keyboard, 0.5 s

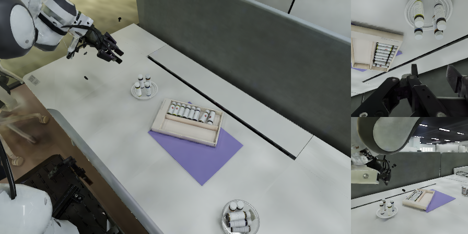R -234 604 783, 64 77 2, -2 -1 100, 41. Camera 833, 0 79 61, 100 0 0

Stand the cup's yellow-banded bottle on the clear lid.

> a1 f1
